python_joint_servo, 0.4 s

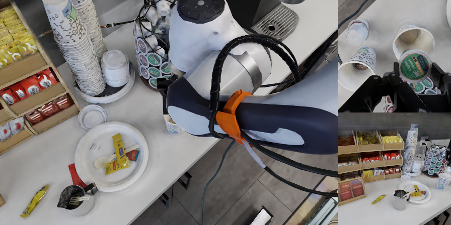R joints 9 -2 -9 -133 -8 139 42, 536 -18 205, 11 -7 -99, 61 79 1, 50. Camera 294 238 805, 35 -29 -89, -65 -76 0
arm.servo_j([0.152, -0.039, -0.165, -2.320, -0.145, 2.423, 0.735])
arm.gripper.move(0.050)

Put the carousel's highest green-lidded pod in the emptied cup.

arm.servo_j([0.153, 0.101, -0.174, -2.185, -0.001, 2.315, 0.601])
arm.gripper.move(0.039)
